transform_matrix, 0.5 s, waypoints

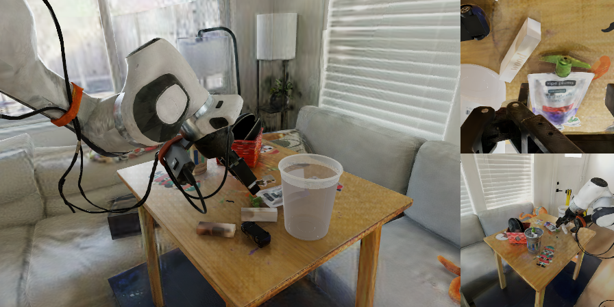R 577 -42 67, 49 -20 -85, 37 93 0, 72. Camera 136 -454 391, 64 67 -39, 71 -70 -3
matrix: -0.791 0.367 0.489 0.577 0.309 0.930 -0.197 -0.042 -0.527 -0.004 -0.850 0.067; gripper: 0.072

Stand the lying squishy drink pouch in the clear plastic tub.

matrix: -0.847 0.341 0.407 0.598 0.307 0.940 -0.149 -0.043 -0.434 -0.001 -0.901 0.026
